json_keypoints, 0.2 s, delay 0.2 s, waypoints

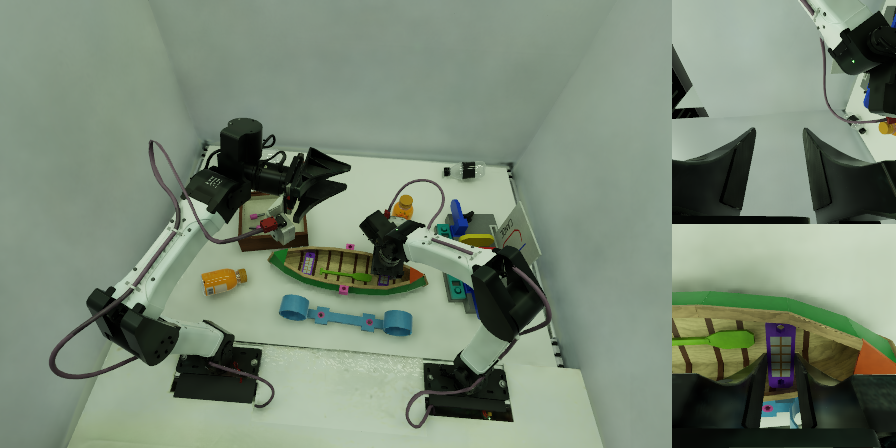R 256 -102 58, 35 -6 -94, -10 -99 2, 28. L 243 33 449, -14 -99 -7, 1 7 -100, 49. Camera -195 21 944, 56 2 -83, 7 -100 2
{"right": {"points": [214.3, -95.8, 170.1, 258.3, -78.7, 57.2, 253.5, -126.0, 58.3]}, "left": {"points": [260.0, 151.7, 458.2, 243.3, 35.8, 414.7, 242.7, 30.7, 483.9]}}

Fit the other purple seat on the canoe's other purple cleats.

{"right": {"points": [215.4, -103.7, 167.9, 258.9, -97.2, 55.8, 257.4, -117.1, 55.9]}, "left": {"points": [259.4, 151.1, 459.3, 243.3, 35.5, 414.7, 242.9, 29.8, 484.5]}}
